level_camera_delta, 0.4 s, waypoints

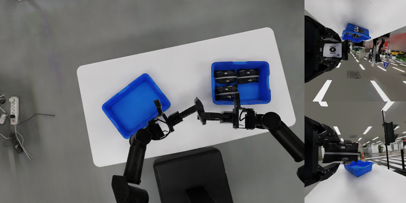R 223 1028 3, -100 4 6, 4 99 -9, 83. L 232 1030 53, 89 0 46, -5 -99 10, 65. Camera 1233, 0 100 7, 100 0 0

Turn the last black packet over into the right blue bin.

R501498502500500500464 L500500501499499501482
